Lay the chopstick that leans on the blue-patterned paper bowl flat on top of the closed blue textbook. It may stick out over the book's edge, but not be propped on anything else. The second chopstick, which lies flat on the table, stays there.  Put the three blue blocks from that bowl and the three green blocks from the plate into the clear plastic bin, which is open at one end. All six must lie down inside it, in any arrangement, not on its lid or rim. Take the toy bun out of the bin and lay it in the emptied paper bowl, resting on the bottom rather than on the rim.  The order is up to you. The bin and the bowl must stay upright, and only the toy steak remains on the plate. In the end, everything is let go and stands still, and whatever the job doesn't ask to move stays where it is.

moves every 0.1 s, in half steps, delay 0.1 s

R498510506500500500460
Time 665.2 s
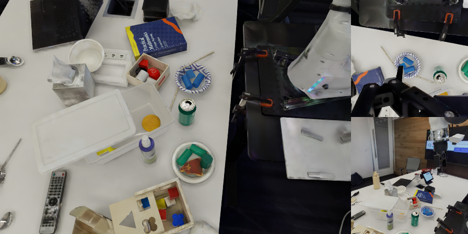C563 R547596366518596520503519402087e653520371

R496520512500500500460
R491542525495498504460
R484562538490494510460
R481578551483490515460
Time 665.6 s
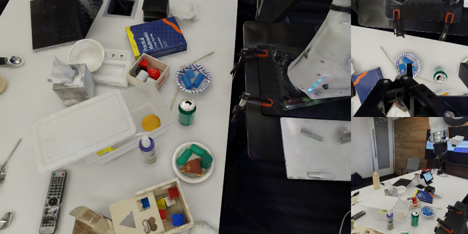C563 R546599367518597519503518402061e653520371

R481584558478488519469
R484582561477486523479
R485580559479484521488
R486580557481482521500
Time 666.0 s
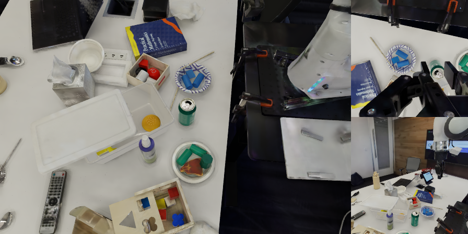C563 R543612374510599509506508401027e654520373

R486580555483482519500
R486580555489480514500
R485582556494480508500
R482582557498478503500
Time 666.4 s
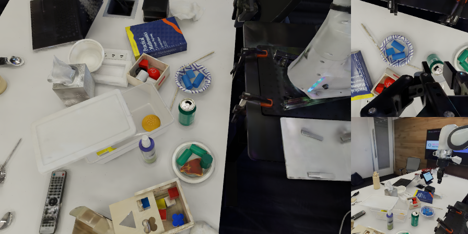C563 R541624381501600500514500401025e655520375

R479586557500478500500
R478588559501478498500
R478590559501478498500
R478592561501478498500
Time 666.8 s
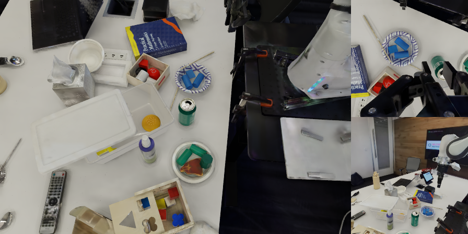C563 R539635388499600500523500403025e646516376

R478592561501478498500
R478592561501478498500
R479592564502476497500
R477594566502476497500
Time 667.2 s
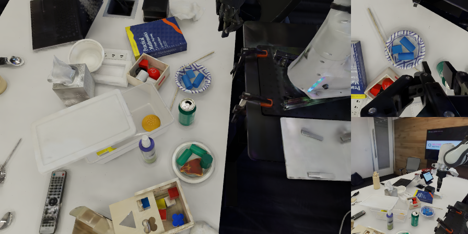C563 R537647395499600499533500406025e630511379

R476592567502476497500
R472592569502478497500
R470594568502478497500
R469594564502478497500
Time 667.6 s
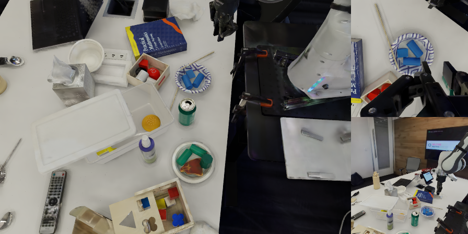C563 R536659403499600499543500410025e612509382

R469598564502478497500
R469598564502478497500
R470598565505478496500
R469600564505478496500
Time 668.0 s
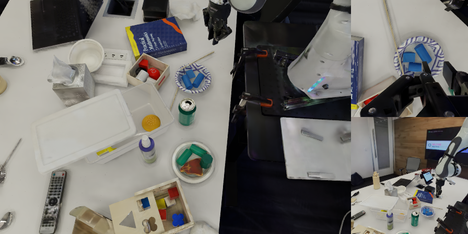C563 R533671410499600498551499414025e591513385

R471602564504478498500
R471602564503480500500
R471602561498480506500
R471598554493482510500
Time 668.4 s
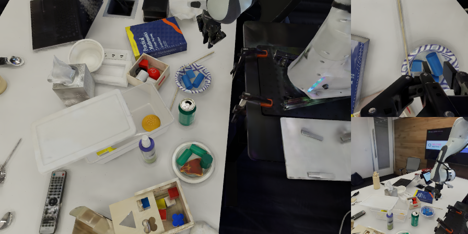C563 R530684417500600499559499419025e574521390

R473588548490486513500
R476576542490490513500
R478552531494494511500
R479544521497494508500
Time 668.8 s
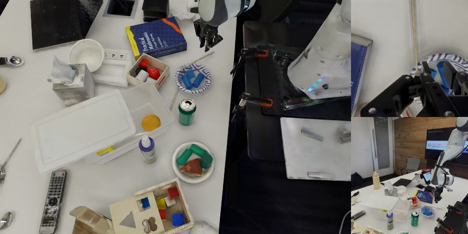C563 R529696423496600495564498423025e567530405

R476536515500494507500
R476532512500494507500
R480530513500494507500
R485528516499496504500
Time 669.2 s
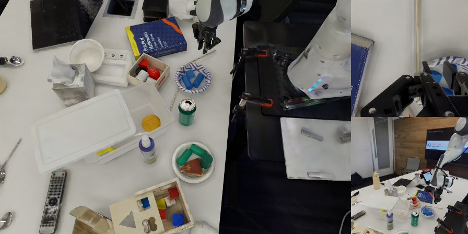C563 R527700425494600493566498424025e566534412

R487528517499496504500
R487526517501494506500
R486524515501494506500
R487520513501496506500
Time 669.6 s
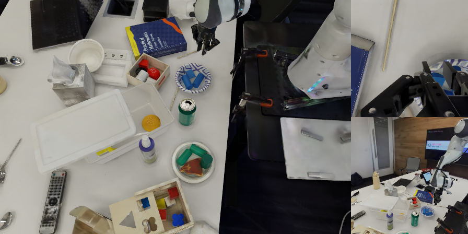C563 R527703426493599491566498425025e566537416

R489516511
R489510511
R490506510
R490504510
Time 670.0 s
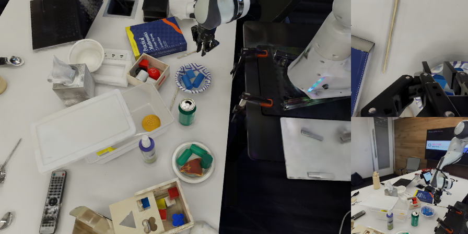C563 R527705426492599491566498425025e566539418

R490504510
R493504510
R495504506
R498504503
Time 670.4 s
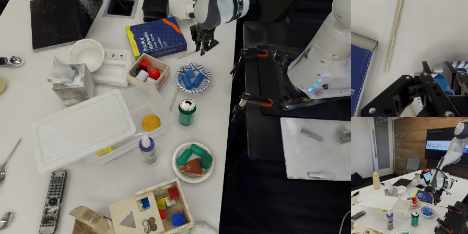C563 R526705427491599492567500426025e566540419

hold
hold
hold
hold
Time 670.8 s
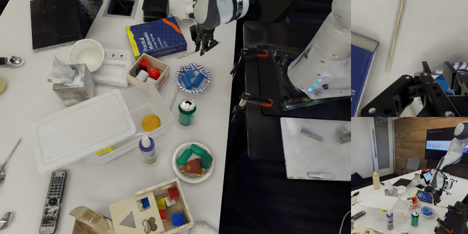C563 R525706427491599492567500426025e565540419

hold
R501498511
R502496524
R502500550505514494500
R504502566506524489500
R505504559507526488500
R499510547505530486500
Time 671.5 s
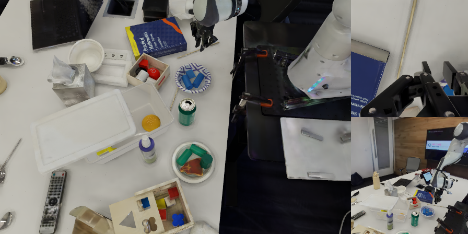C563 R526706435492600495564502423025e565541419

R497514533504532485500
R497518528503532487500
R497518523501528488500
R499514517502522491500
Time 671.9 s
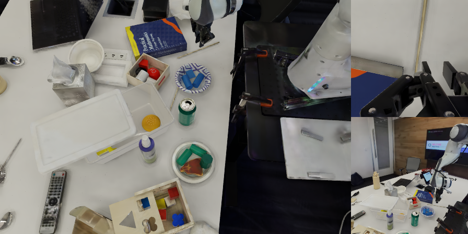C563 R526707441496600499554501416025e560542415

R502514514500518493500
R501514511499514494500
R500514510498512496500
R500514510496512495500
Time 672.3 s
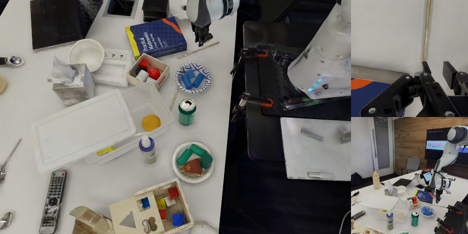C563 R526710444498600501549502413025e557545414

R500514510496510495500
R500510507498510496500
R499506504498508496500
R498502499498508496500
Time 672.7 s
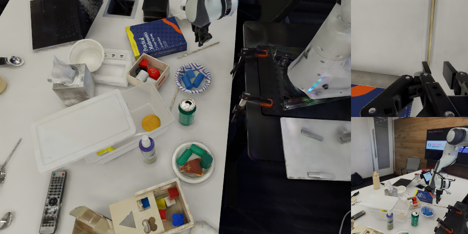C563 R526712445499600501547501412025e556546414

R500500497498508496500
R500498497498508496500
R499498494497506498500
R498498496497506498500
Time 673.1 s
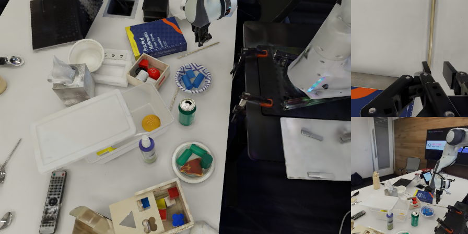C563 R526712445500600501546501411025e556547414

R500498497
hold
hold
hold
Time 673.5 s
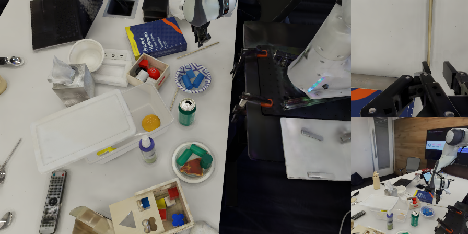C563 R525712445501600500544500410025e555547413

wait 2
R503514502
R505526506
R506538509
R504536511
R501536508
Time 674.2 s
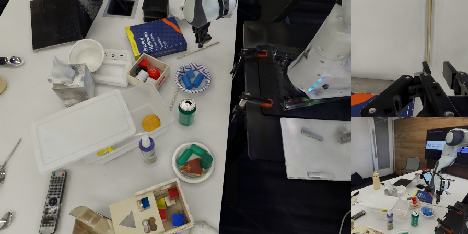C563 R527714445502600499544499410025e555548414

R497534508
R494532505
R492530504
R491530506504498505500
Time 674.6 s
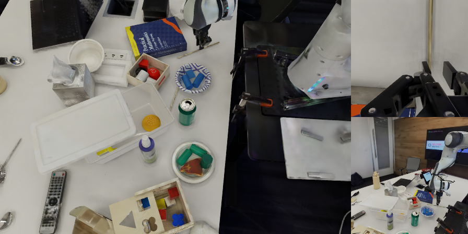C563 R527717446503600498543497410025e554551415

R492530507504498505500
R492528507504498505500
R494524505504498505500
R494518505504496505500
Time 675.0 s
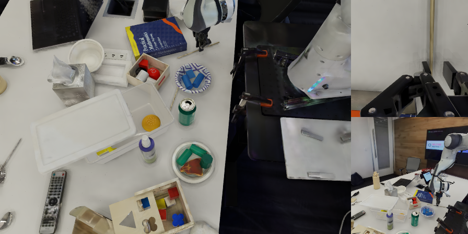C563 R527720446502600499543498410025e553554417

R494514505504496505500
R494510505502496504500
R492508507502496504500
R492508504502496504500
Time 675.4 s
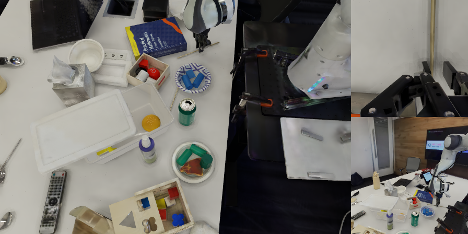C563 R527721446502600499542498409025e553555417

R494508505
R498508503
R500504503
hold
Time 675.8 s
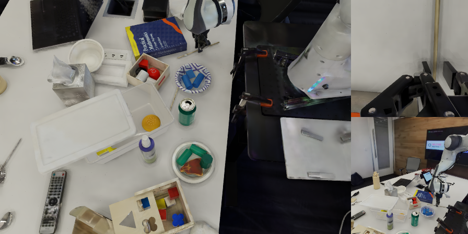C563 R527722446501600500543499410025e553556419

hold
hold
hold
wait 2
R501498498500500500474
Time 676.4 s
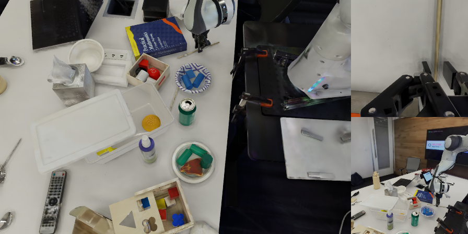C563 R526723446500600500544500410025e553556419

R501498498500500500474
R501498498500500500476
R501498498500500500486
R501498498500500500495
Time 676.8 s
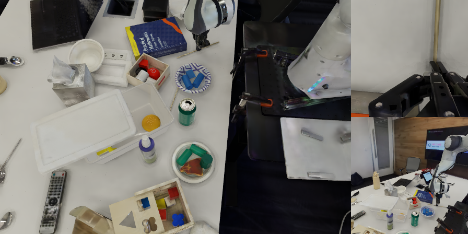C563 R526722447500600500544500410002e553556419

hold
R502504497
R502504497
R502502497
